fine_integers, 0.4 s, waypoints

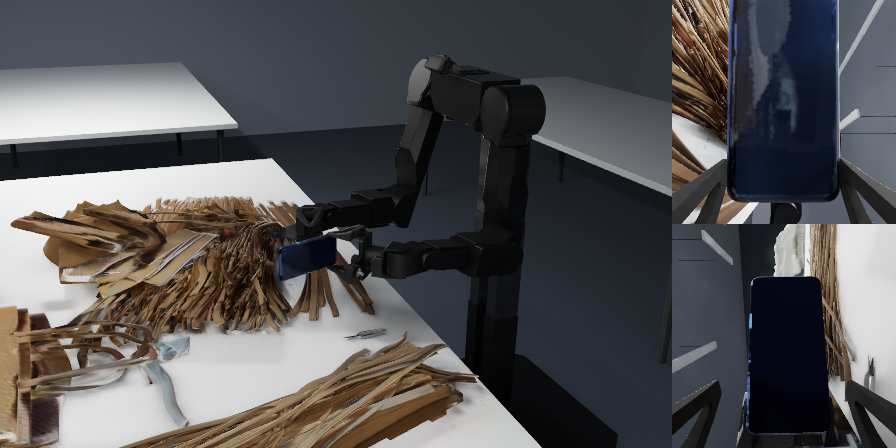R 474 100 177, 28 96 -1, -1 0 -100, 99. L 435 144 172, 73 -68 -1, 1 0 100, 82. Camera 982 1691 839, -32 -88 -34, -94 34 0
47403,9996,17666,-15646,2295,-2129,9896,43521,14371,17179,14778,6482,6424,8179

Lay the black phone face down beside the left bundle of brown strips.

48817,14613,17097,-15613,2279,-2194,9896,43489,14424,17177,14776,6473,6427,4086
